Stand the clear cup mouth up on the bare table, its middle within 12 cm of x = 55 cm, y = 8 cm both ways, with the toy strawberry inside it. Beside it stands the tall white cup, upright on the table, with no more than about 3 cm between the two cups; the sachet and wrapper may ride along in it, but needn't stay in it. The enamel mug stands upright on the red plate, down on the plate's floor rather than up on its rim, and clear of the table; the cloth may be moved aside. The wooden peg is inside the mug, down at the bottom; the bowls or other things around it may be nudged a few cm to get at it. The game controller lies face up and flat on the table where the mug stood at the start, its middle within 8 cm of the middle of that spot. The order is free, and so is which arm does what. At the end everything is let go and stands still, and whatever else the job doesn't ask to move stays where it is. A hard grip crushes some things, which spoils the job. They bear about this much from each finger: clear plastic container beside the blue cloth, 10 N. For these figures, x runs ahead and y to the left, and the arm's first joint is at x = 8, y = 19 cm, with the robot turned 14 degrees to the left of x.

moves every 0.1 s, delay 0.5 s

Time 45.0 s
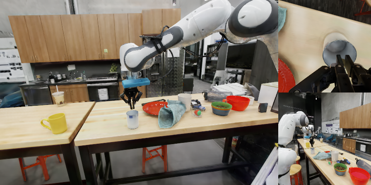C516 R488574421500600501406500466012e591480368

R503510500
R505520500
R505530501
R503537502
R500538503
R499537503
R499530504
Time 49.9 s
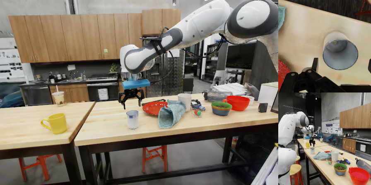C516 R488576422500600501406500466088e591480369

R501510500
R500520500
R500529501
R499536502
R498534503
R498530504
R499519504503500502500
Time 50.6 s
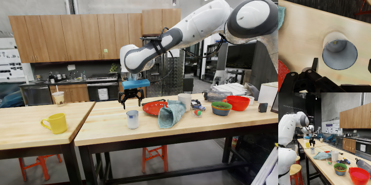C516 R488578422500600500406500466088e590481370

R499511504503500502500
R500505504503500501460
R501503504503500501460
R501503504503500501460
R501503504503500501469
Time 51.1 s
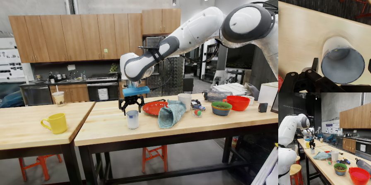C516 R487587421500600498406500466088e588484371

R501503503503500501472
R502503503503500500472
R503503502502500500472
R503503501
R503503501
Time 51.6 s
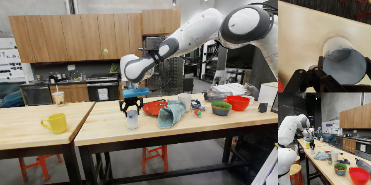C516 R487588422500600498406499467072e588484372

R503503501
R503503501
R503503500
R502503500
R502503500
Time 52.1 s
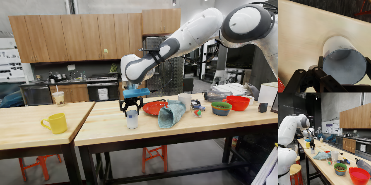C516 R487588422498600500406498466072e589484371

R502503500
R502503500
R502503500
R502503500
R502503500
R502503500
R502503500
R502503500
R502503500
R502503500
R502487500
R503472500
R518463519
R531455537
R545457555
R552463565
R553471567497498501490
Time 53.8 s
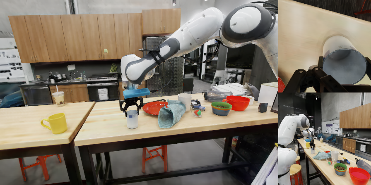C516 R487587423498600501406499466072e590483371

R551476565496498502490
R547480563496497502490
R544481563496497503490
R539484561495497503490
R535488560495497504490
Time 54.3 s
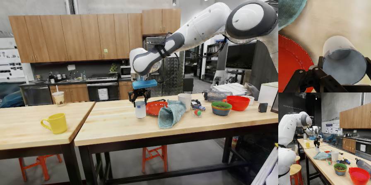C516 R505579445501600505405502469072e596480374

R524497549495497504490
R514504540495497504490
R500511523495497503490
R490514511496497503490
R484511504496497504490
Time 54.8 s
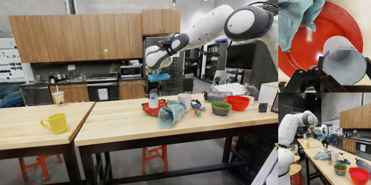C516 R528576472501600505405503469072e601481380

R483507503497497504490
R483503503498497505490
R483501504498498505490
R483497503498498505490
R484496503498498505490
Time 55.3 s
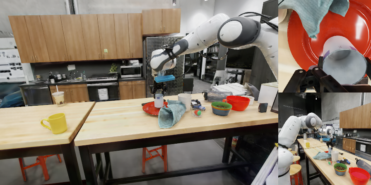C516 R535584481502600503405503468072e602486386

R484496503498498505516
R484496503498498505516
R484496503498498505516
R484495502498498504509
R486494502499498504500
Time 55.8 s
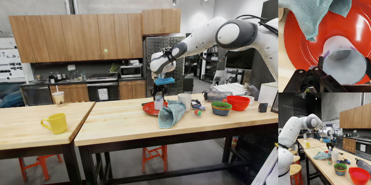C516 R535587481502600502405503468072e601487388

R490495502499499502500
R494497500
R498498499
R500499498
R502500497
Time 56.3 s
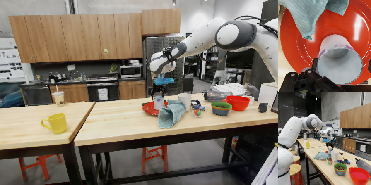C516 R533586482499600502406500467088e601488388

R502500498
R502500498
R502499499
hold
hold
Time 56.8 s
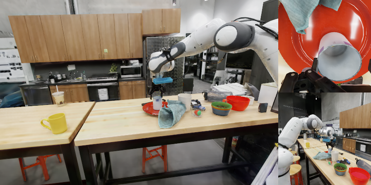C516 R530586482498600501406499467088e601489389

hold
R504483500
R508467500
R533461500500504500500
R558460499500507500500
R580467498500511500485
R593476494500514500485
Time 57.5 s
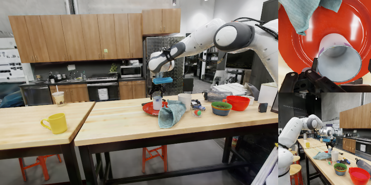C516 R531585482498600501406499467088e602488388

R597483490500515500489
R595487487500516500500
R593491487501516500500
R591493488502516500500
R589502489502516500500
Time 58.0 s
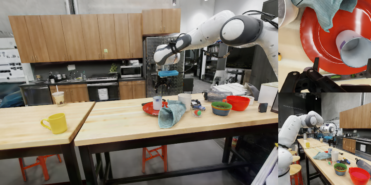C516 R549573486498600501403498476075e608482385

R588509490503516500500
R576526491503515501500
R565539492503514501500
R543546492503509501500
R525548493503505500500
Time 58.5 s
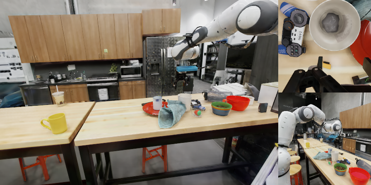C516 R584569487500600498400500497073e619474379

R510534495503502500500
R503520497
R501508499
R501502500503501501500
hold
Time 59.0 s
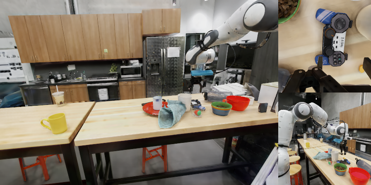C516 R608582486500600499401500513073e625472377

R501501499
R502500497
R501499497
R500497497
R499497498
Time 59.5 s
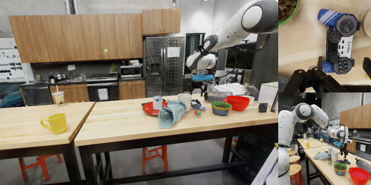C516 R608586486499600500401499514073e625473378

R499498499
hold
hold
hold
hold
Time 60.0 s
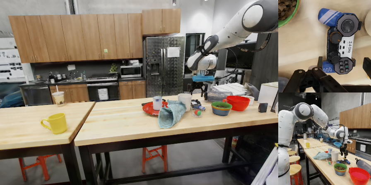C516 R609586485499600501401499514073e625472378

R500513501
R500525502
R500536503
R500544504
R499543506499500499500
R499540506
R498526507
R498515507
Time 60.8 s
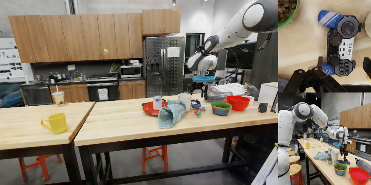C516 R609589485499600501401499515073e624473378

R498507506500501500460
R498503506501501500460
R498502506501501500460
R499503505500501500469
R499503505500501500471
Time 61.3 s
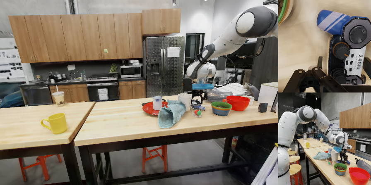C516 R609602484500600500401500514073e623476383

R499503505500501500471
R499503504500501500471
R500503503
R500503501
R500503500
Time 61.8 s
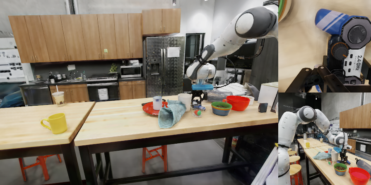C516 R609601485500600501401500515059e623477384

R500503499
R500503499
R500503499
R500503499
R500503499
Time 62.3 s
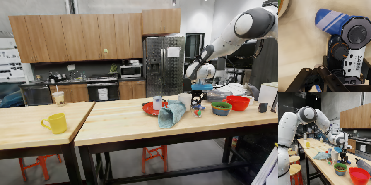C516 R608601486500600501401499515059e623477384

R500503499
R500503499
R500503499
R500503499
R500503499
R500503499
R500503499
R500503499
R500503499
R502485500
R503468501
R505449502
R506432501
R506416498
R506408494
R500400489499492499490
R495396484499484499490
R479402476500475498490
R466409469500469498490
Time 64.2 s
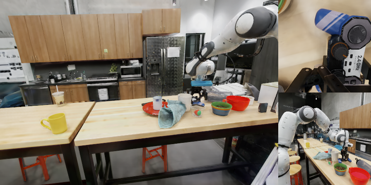C516 R608591490499600501401499516059e624475382

R448433459500466497490
R438454453500465497490
R433480450501464497490
R434497448501464496490
R437509447501464496490
